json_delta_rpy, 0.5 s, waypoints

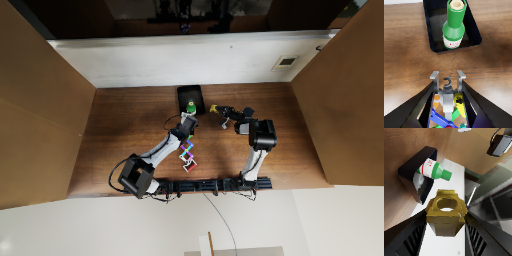R 458 -145 137, 46 89 1, -33 16 93, 61. L 355 55 119, 61 -6 -79, -9 -100 0, 46. Camera 28 26 910, 37 0 -93, -4 -100 -1

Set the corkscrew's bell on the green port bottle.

{"right": {"grip": 0.20}, "left": {"position": {"x": 5.1, "y": 2.7, "z": 18.4}, "rotation": {"roll": -0.5, "pitch": -2.8, "yaw": 0.6}, "grip": 0.00}}
